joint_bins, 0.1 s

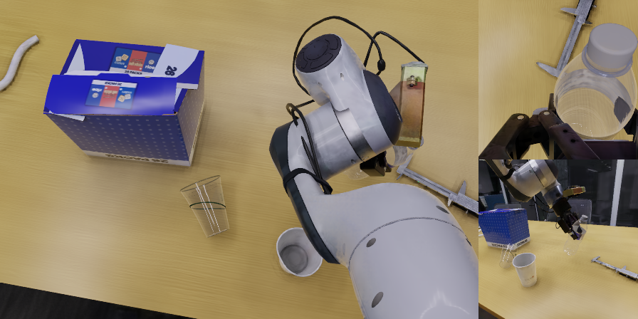R joints 21 16 -10 -110 -33 116 -61, 591 8 137, 0 -53 -85, -100 -1 0, 63. Camera 219 216 989, 33 7 -94, 21 -98 0

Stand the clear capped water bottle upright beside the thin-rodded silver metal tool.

133 134 127 131 118 120 136 63
